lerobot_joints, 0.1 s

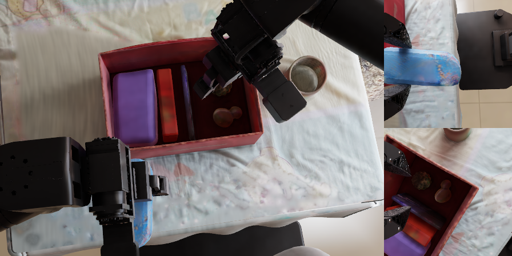R joints -76 -23 81 -69 47 -71 56, 451 -61 125, 3 12 -99, -49 87 9, 54. L joints -53 52 -74 -128 -29 -20 -91, 271 112 150, -3 -2 -100, 6 100 -2, 61. Camera 200 24 1014, 19 -3 -98, -14 -99 0
{"right_j1.pos": -75.5, "right_j2.pos": -22.8, "right_j3.pos": 80.6, "right_j4.pos": -69.2, "right_j5.pos": 47.0, "right_j6.pos": -71.1, "right_j7.pos": 56.1, "right_grip.pos": 59, "left_j1.pos": -53.3, "left_j2.pos": 51.8, "left_j3.pos": -73.9, "left_j4.pos": -128.1, "left_j5.pos": -28.9, "left_j6.pos": -19.6, "left_j7.pos": -91.2, "left_grip.pos": 66}

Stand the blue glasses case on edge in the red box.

{"right_j1.pos": -72.9, "right_j2.pos": -36.4, "right_j3.pos": 74.7, "right_j4.pos": -80.9, "right_j5.pos": 33.0, "right_j6.pos": -63.6, "right_j7.pos": 55.4, "right_grip.pos": 58, "left_j1.pos": -57.3, "left_j2.pos": 52.5, "left_j3.pos": -68.4, "left_j4.pos": -125.2, "left_j5.pos": -22.1, "left_j6.pos": -24.2, "left_j7.pos": -86.6, "left_grip.pos": 50}
